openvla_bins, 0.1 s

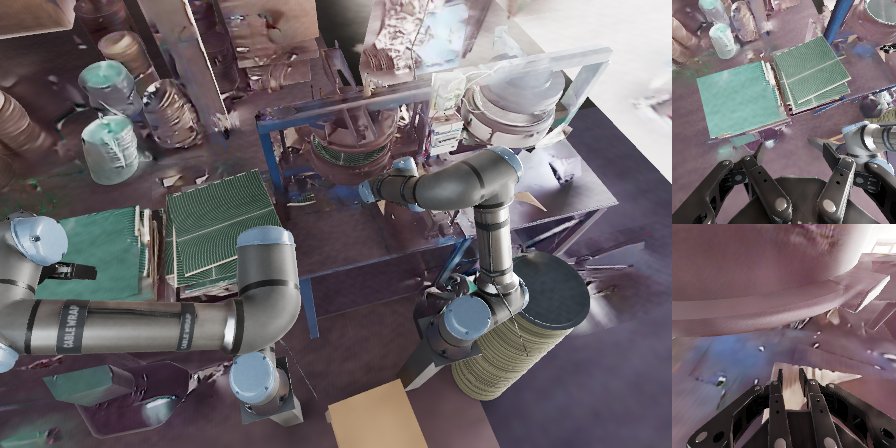R 192 -143 1578, -33 -20 92, 89 -38 24, 28. L -575 112 815, 2 24 97, 100 3 -3, 88. Camera 1261, 0 -53 -85

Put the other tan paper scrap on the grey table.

128 128 129 128 128 128 80 128 128 128 128 128 128 255
